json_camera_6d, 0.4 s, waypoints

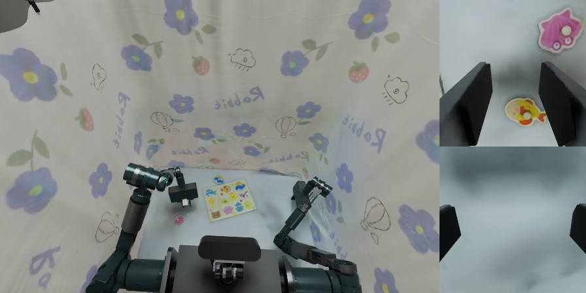R 448 351 1216, -6 64 76, -4 76 -65, 80. L -194 341 1197, 5 77 64, -98 16 -12, 34. Camera 1251, 0 -62 -79
{"right": {"position": [0.448, 0.351, 1.216], "rotation": [0.997, 0.070, 0.014, -0.044, 0.761, -0.647], "gripper": 0.080}, "left": {"position": [-0.194, 0.341, 1.197], "rotation": [0.197, 0.618, -0.761, -0.979, 0.162, -0.121], "gripper": 0.034}}

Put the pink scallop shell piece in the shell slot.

{"right": {"position": [0.447, 0.349, 1.215], "rotation": [0.997, 0.070, 0.015, -0.044, 0.762, -0.646], "gripper": 0.080}, "left": {"position": [-0.251, 0.399, 1.174], "rotation": [0.431, 0.452, -0.781, -0.889, 0.363, -0.280], "gripper": 0.034}}
